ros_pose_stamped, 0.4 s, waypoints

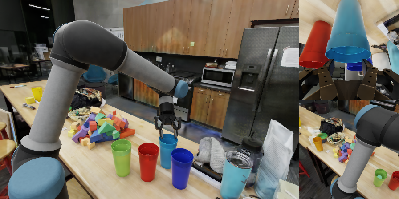R 452 -197 168, -67 -37 -64, 49 -87 0, 54. Camera -145 -393 562, 84 42 -33, 46 -89 2
pose: {position: {x: 0.4517, y: -0.1969, z: 0.1681}, orientation: {x: 0.877, y: 0.231, z: -0.408, w: 0.105}}
gripper: {position: 0.0544}

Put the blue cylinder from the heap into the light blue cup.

pose: {position: {x: 0.4215, y: -0.1941, z: 0.2362}, orientation: {x: 0.917, y: 0.244, z: -0.306, w: 0.078}}
gripper: {position: 0.0850}
